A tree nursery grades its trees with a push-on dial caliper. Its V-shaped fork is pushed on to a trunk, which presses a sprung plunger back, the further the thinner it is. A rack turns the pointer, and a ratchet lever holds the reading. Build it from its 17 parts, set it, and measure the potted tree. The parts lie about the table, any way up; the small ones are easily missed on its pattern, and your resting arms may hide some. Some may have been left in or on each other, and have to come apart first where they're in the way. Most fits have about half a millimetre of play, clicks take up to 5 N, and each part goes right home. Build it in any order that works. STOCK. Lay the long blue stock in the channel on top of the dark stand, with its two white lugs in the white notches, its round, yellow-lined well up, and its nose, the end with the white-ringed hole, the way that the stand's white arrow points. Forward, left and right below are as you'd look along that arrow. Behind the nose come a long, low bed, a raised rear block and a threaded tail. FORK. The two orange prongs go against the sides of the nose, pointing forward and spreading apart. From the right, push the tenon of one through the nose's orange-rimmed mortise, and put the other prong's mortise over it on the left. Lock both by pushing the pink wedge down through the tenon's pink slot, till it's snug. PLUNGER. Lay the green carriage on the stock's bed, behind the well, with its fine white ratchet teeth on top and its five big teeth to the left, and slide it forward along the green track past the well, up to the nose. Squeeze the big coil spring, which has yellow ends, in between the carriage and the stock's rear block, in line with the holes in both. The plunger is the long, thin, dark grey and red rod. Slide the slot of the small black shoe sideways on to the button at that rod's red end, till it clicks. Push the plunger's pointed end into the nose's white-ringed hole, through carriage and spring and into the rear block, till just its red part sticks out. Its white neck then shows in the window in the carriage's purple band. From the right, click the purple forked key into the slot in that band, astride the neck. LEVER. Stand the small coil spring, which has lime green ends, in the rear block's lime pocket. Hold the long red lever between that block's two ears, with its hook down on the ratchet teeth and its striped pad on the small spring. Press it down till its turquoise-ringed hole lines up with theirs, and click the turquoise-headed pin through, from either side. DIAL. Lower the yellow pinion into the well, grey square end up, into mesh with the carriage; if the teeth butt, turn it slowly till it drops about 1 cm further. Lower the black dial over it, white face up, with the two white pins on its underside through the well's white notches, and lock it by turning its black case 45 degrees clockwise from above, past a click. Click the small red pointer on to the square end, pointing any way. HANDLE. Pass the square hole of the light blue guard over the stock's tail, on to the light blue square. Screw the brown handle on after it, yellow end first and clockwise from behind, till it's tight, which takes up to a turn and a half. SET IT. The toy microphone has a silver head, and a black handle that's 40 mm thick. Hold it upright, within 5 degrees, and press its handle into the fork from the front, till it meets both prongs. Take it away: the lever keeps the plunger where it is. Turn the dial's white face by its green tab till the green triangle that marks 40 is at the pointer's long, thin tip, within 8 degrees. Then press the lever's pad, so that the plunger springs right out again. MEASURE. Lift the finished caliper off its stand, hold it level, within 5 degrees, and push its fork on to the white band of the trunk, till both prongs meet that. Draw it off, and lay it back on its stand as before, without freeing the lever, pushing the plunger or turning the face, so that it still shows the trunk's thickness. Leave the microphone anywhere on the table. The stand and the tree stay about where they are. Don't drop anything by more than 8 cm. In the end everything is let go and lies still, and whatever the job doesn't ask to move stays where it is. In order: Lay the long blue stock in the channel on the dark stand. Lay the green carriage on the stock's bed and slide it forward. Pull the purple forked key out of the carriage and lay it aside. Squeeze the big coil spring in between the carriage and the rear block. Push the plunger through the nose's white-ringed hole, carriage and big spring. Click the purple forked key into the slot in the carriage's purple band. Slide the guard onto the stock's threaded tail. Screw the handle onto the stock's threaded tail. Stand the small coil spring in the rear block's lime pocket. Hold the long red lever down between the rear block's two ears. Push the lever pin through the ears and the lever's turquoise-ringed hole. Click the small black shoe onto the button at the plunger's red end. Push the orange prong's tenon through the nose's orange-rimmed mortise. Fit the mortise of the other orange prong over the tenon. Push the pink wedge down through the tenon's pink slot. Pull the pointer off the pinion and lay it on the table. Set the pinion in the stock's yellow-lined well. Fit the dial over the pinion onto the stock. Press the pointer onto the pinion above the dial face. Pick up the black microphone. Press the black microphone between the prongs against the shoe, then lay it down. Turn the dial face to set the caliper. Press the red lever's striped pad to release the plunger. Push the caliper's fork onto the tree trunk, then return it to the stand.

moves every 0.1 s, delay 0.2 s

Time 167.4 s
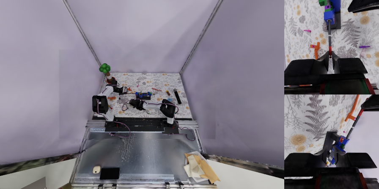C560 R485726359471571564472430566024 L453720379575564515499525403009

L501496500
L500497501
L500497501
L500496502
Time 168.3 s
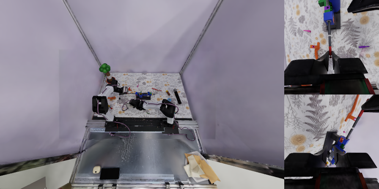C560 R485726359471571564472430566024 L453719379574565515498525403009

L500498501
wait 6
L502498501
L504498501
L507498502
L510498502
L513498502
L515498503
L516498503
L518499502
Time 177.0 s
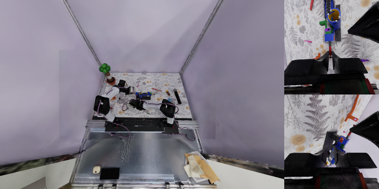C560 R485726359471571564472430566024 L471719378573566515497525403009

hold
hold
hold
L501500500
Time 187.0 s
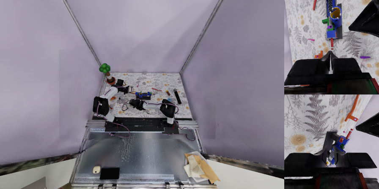C560 R485726359471571564472430566024 L468716380574565518497529404000

L502513494495500499500
L501513494495500499500
L502512494494500499500
L502513494494500499500
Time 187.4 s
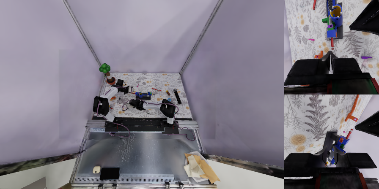C560 R485726359471571564472430566024 L468717380574565518497530405000

L503513493494500499500
L503513493494500499500
L503512493494500499500
L503513493494500499500
L503513493494500499500
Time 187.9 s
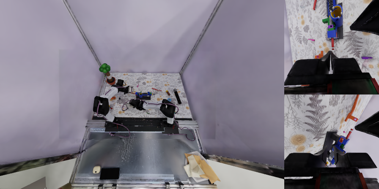C560 R485726359471571564472430566024 L468717380574565518497530405000

L503511493494500499500
L502507495496500499500
L502501497
L501500498
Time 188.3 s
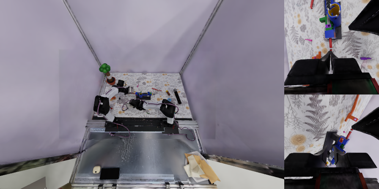C560 R485726359471571564472430566024 L468720379574566516497527404000

hold
hold
hold
hold
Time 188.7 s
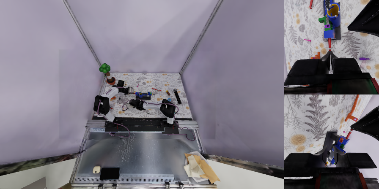C560 R485726359471571564472430566024 L469720378574565515497525403000

R514496501 L493499499500500501500
R529491501499498499500 L486498499499500501500
R531490501 L484498498
R533484502 L478498499498495501514
R533484503500500501500 L475496502497489501507
R539489501 L477496498495483502510
R541490501499501499500 L480496494494478503500
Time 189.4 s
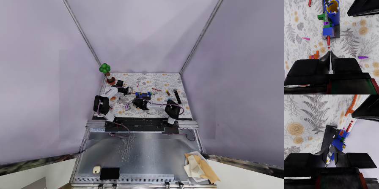C560 R493722358470571564472430565024 L466721378574566514499522403006

R529494500 L484495491494474504512
R517500499 L485496492494472505509
R507506498498499497500 L488497491493471505513
R506509498498499497500 L488499492492470505508
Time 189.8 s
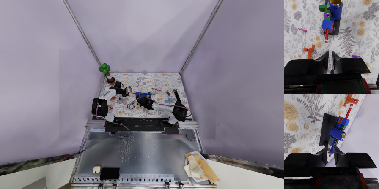C560 R503716359470569565475428565024 L461721374571568521516514402016

R506509498498499497500 L487500492492469506513
R506509498498499497500 L486500492493469506509
R504506499 L486499492493468506514
R503503500 L486499492494468506509
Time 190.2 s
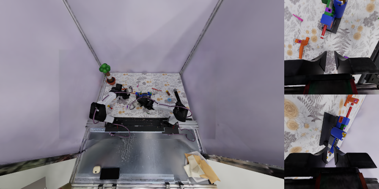C560 R504717359470570565473429565024 L461722368562573529538505408030

R502502501 L485499492494468506513
L485500491494468506508
L484500490493468506507
L483501489492468506500
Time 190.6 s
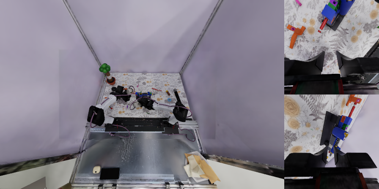C560 R505718359471571564472430566024 L460722363551578537559499419045

L483502488492468506500
L482502486492468507500
L483502485492468507500
L482501485493468507500
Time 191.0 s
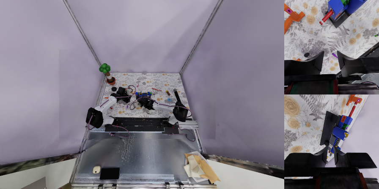C560 R505718359471571564472430566024 L459723358539583540577494437049

L482500486493468507500
L482499487493468507500
L483498488494469507500
L485496490495469507500
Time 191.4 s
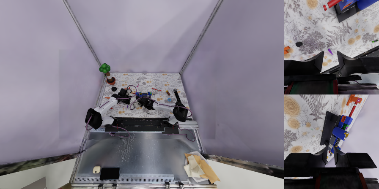C560 R505718359471571564472430566024 L458725352526588539590492458049

L487494493496469507500
L488493496496470506500
L490493502497472506500
L492494504499474505500
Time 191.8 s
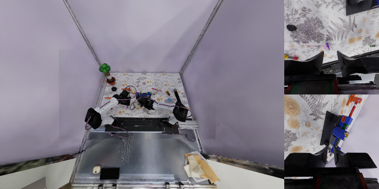C560 R505718359471571564472430566024 L456726346514593534598492482049

L492498505501482506500
L492500506503488505500
L490501507503492506500
L489504507503495506500
